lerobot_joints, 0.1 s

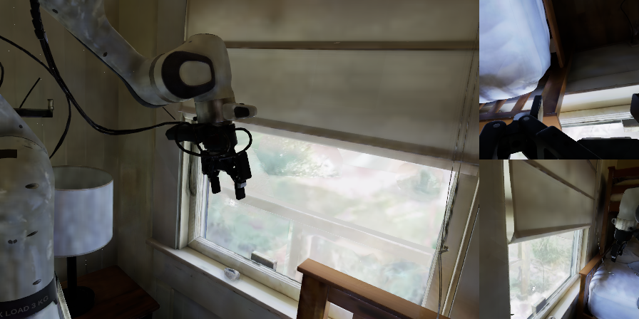R joints -4 -32 3 -156 -12 133 4, 397 -41 313, 15 -17 -97, -2 98 -17, 88. Camera -21 -592 560, 61 76 -22, 79 -61 9
{"j1.pos": -4.4, "j2.pos": -32.4, "j3.pos": 2.9, "j4.pos": -155.5, "j5.pos": -11.9, "j6.pos": 132.6, "j7.pos": 4.2, "grip.pos": 100}

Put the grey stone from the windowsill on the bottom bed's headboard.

{"j1.pos": -1.4, "j2.pos": -10.9, "j3.pos": 3.6, "j4.pos": -145.9, "j5.pos": -13.2, "j6.pos": 146.8, "j7.pos": 5.5, "grip.pos": 100}
